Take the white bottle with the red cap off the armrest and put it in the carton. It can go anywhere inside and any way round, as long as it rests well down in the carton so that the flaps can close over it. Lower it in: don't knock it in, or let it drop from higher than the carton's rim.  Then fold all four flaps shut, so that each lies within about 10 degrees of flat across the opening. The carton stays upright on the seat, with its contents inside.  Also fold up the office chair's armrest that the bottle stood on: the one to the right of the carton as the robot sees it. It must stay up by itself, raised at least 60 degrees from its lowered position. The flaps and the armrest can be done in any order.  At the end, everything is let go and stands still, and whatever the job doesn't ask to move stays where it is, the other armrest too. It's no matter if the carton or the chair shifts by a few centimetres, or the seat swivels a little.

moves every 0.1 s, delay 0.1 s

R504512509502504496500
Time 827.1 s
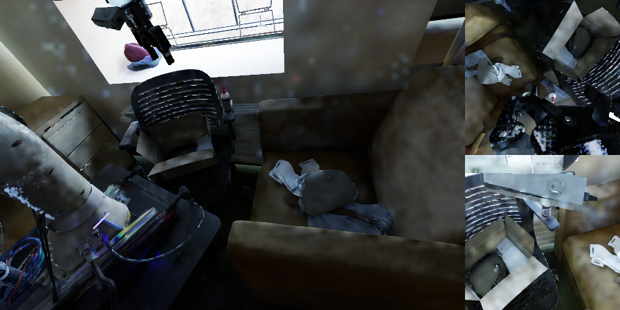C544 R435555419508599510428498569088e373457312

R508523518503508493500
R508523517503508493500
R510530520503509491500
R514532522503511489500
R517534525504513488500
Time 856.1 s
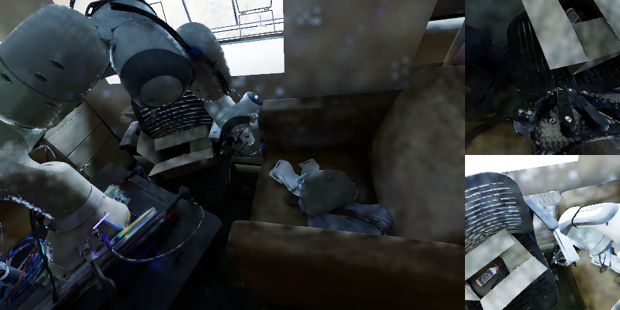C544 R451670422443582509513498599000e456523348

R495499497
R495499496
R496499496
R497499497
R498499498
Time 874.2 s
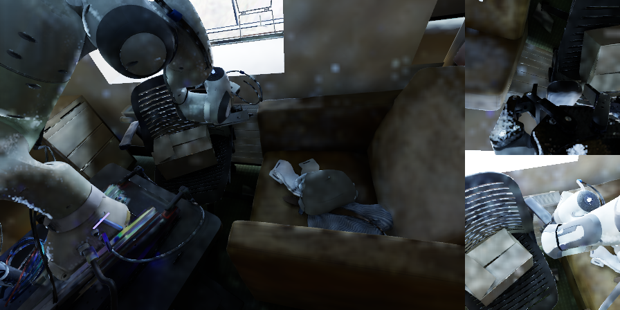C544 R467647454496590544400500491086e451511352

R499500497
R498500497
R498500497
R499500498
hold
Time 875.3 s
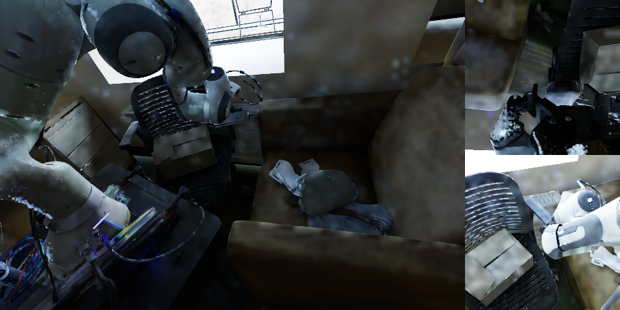C544 R467647453496590544400499492071e451510351

R500500500500500500491
R500500500500500500486
R500500500500500500494
R500500500500500500489
R500501500500500500494
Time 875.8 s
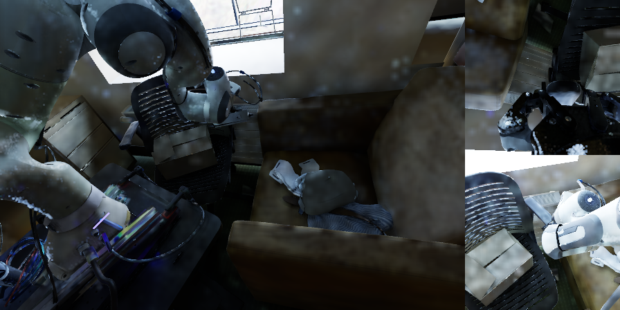C544 R467647453496590544400499492057e451510351

R499500500500500500460
R499500500500499500460
R499489500501499500460
R499477501501499500460
R499462504503499500490
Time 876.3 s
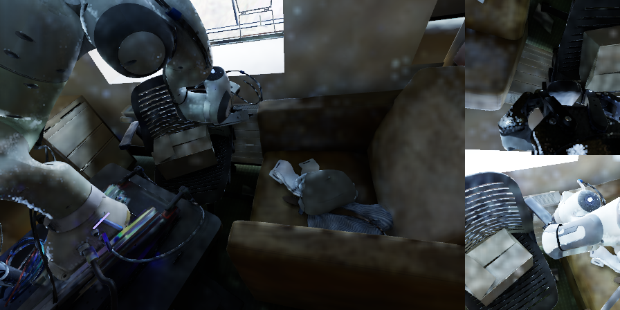C544 R467647453496590544400499492055e451510351

R499448508505500500490
R499440513506500500490
R498437517507499499490
R498439521507499499490
R498442523508499499490
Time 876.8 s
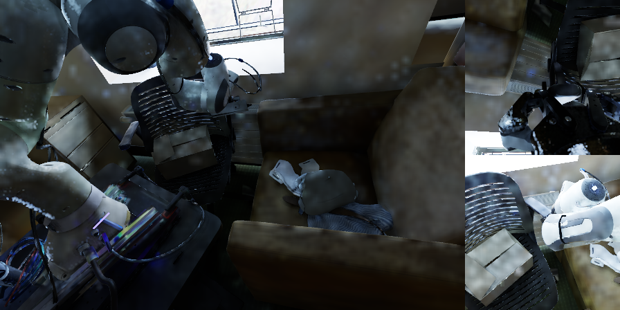C544 R466633457494588547400498492055e451505345

R498445525507500499490
R499447526506500499490
R499449528505500499490
R499449530504500498490
R500451532502500498490
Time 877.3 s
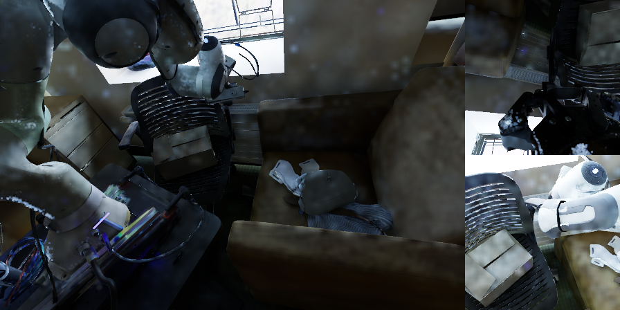C544 R465621463493586550400497492055e449500342

R500452534501499497490
R501453536499499497490
R502454538498499496490
R503455540496500496490
R503455542494500495490
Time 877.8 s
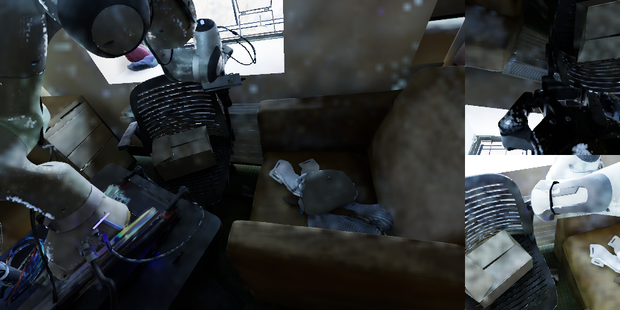C544 R464614468493590542400496492055e446497346

R503456543493500495490
R502456545492499496490
R502458545493500496490
R502460544493500497490
R502462544494500497490
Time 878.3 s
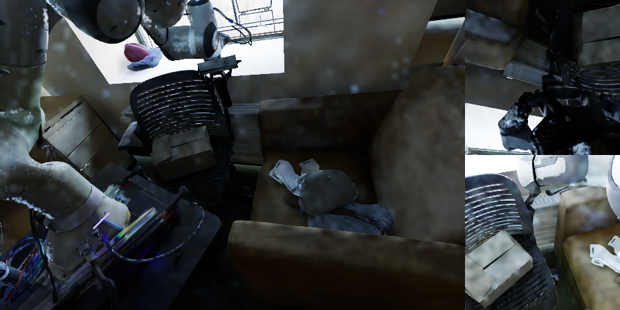C544 R464609475496596527400498491055e442495354

R502464545494500498490
R502466546495500498490
R501467547495500499490
R501469548496501500490
R501471549497501501490
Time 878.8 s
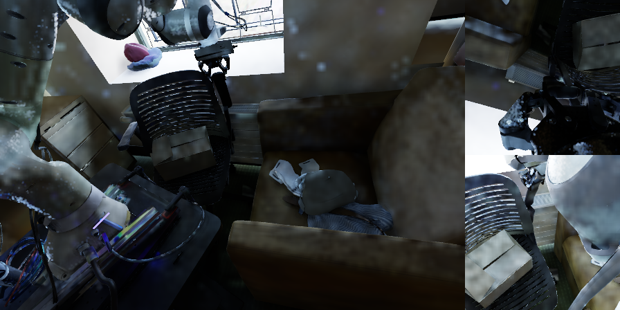C544 R463605481500599510400501490054e436498365

R501473544
R501474543501501502490
R502476542501501502490
R502476542501501502490
R502477540503501502490
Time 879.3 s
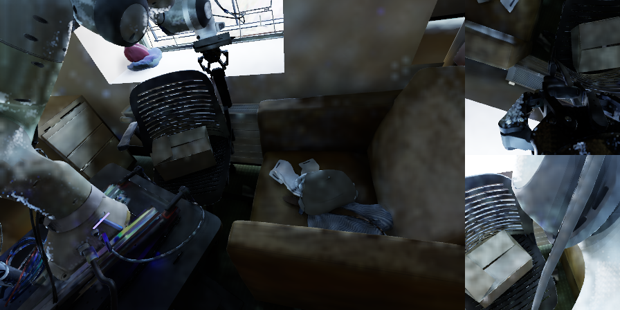C544 R463604486501600500400501490054e433503373

R502478539503501502490
R502478539504501502490
R502478539503501502490
R502478538503501502490
R502479535505501502490
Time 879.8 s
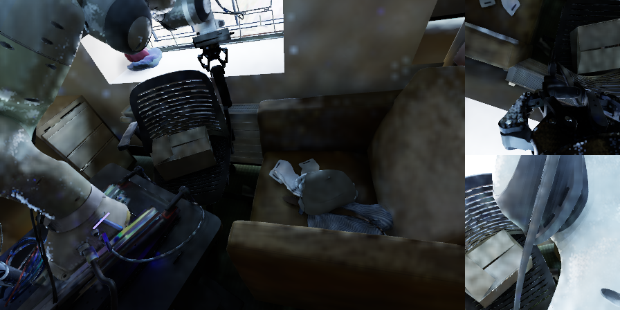C544 R463603489502600494400501490054e430508379

R502480532506501502490
R502480529507501502490
R503480527507502502490
R503480526507502502490
R503480524507502502490
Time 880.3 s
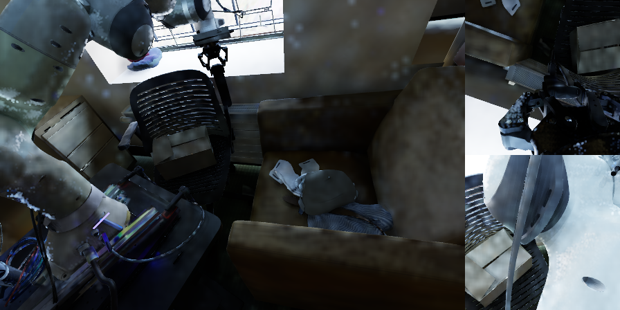C544 R462603492501600494401501490054e428512382

R503480522507502502490
R504481520506502502490
R505481517506502502490
R505481516505502501490
R506481515505502501490
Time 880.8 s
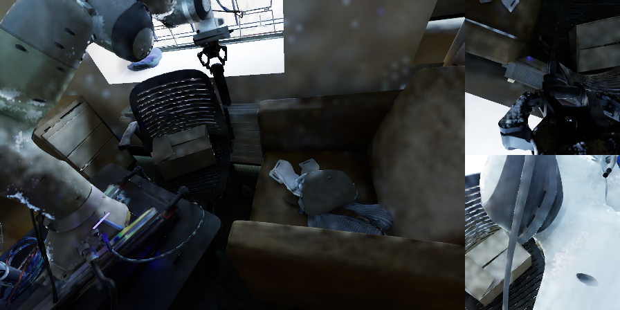C544 R462602494500600496400500490054e427513383

R506481514505501501490
R506482511504501500490
R506483508504500500490
R507483507503500500490
R507483506503500499490
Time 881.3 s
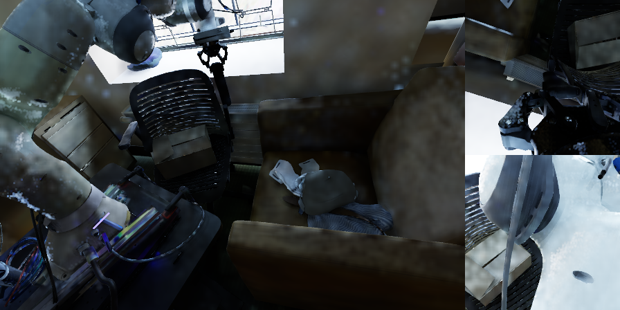C544 R461602496499600497400498492054e427514384

R507483506503499499490
R507483506503499499490
R507483505503499499490
R503492502501500499514
R500501499500500500512
R500502499500500500534
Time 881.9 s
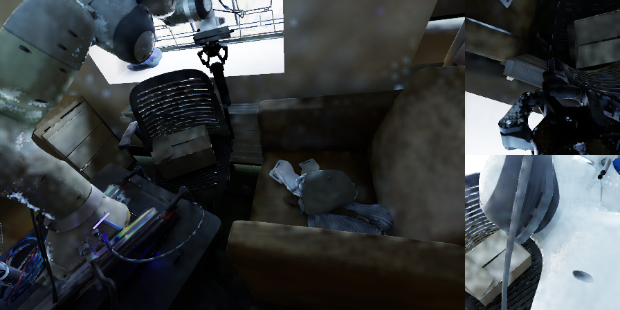C544 R461601497498600498400498492060e427514384

R500505496499500499527
R500504488496499499521
R499500484495499500510
R500487474498499501500
R502477466502498501500
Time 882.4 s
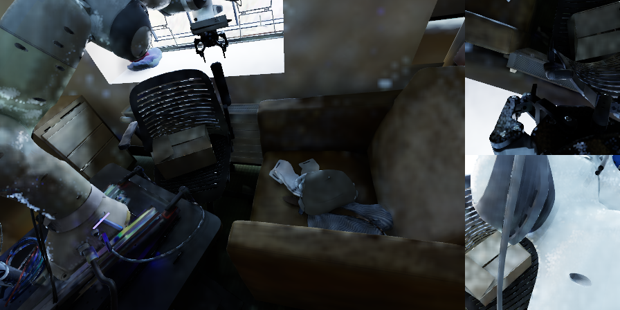C544 R462591501499600503400499493087e426511383

R504477451507497501500
R505483437512496501500
R504496429511496500500
R500508424509497500500
R494522436503497499500
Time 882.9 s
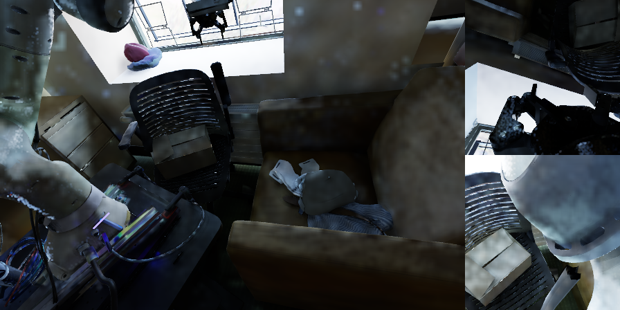C544 R465570495497597523400499492087e431493367

R490531451e496471466
R488534465497498499500
R490533475496498500500
R494532478496499500500
R498531478496499500500
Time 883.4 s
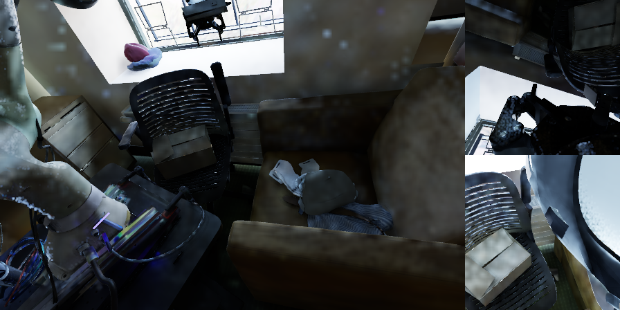C544 R464570486498596527400500491087e430483356

R498528480497499500500
R495522483497499500500
R492515488497499500500
R492508493
R494503497
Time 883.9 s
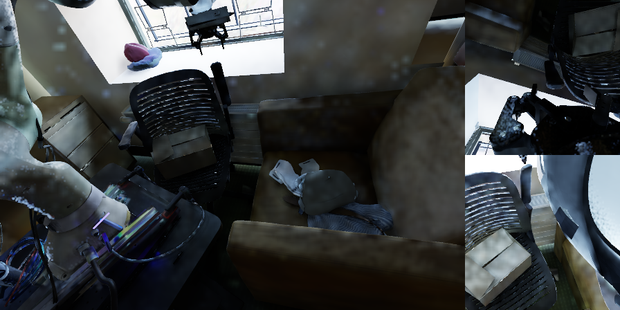C544 R464577481497597524400500490087e431483354

R498500500
hold
R501499502
R501500503
R501501503
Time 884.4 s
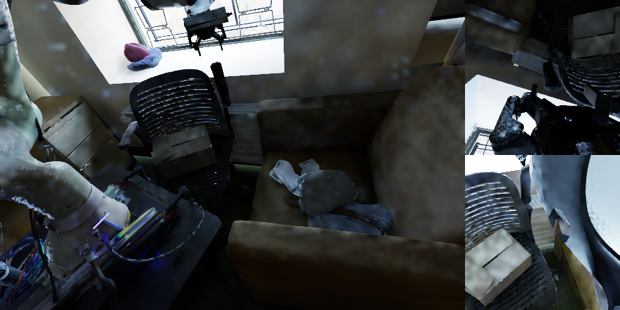C544 R463576481498597524401500490087e430482354

R501501502
R501501502
R501501503
R501501503
R500500503
R500500503
R500501503
R500501502
R500501502
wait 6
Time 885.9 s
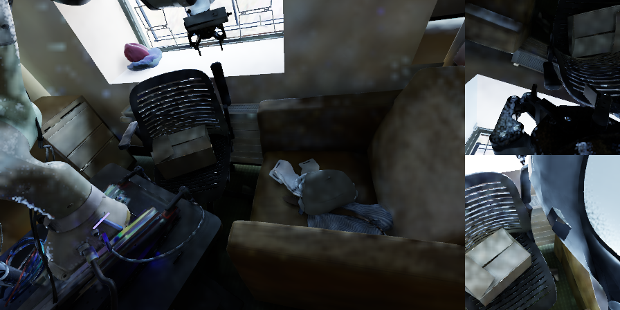C544 R463576481498597524400500490087e430482355

hold
hold
hold
hold
hold
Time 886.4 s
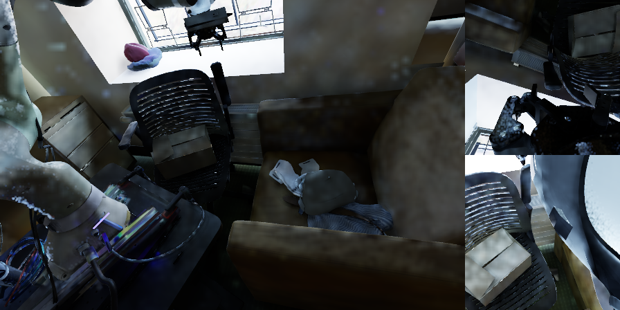C544 R463577481498597524400500490087e430483355

hold
hold
hold
hold
hold
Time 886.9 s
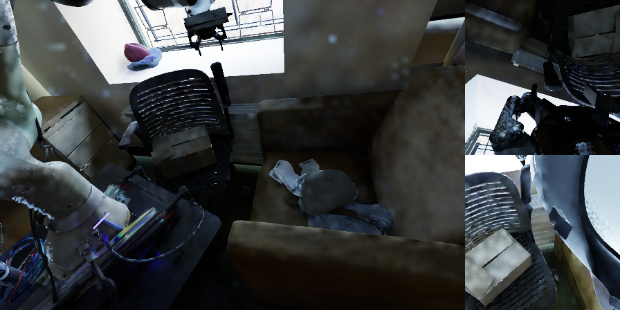C544 R463577481498597524400500490087e430483355

hold
hold
hold
hold
hold
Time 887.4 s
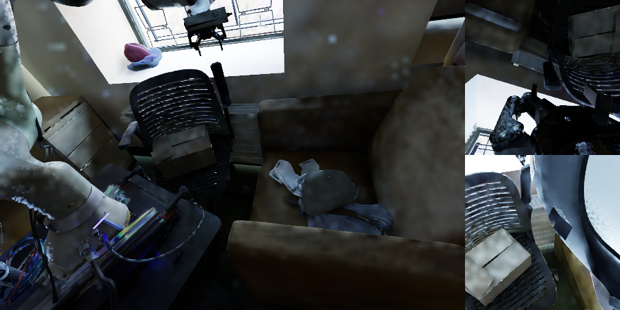C544 R463576481498597524400500490087e430483355

done
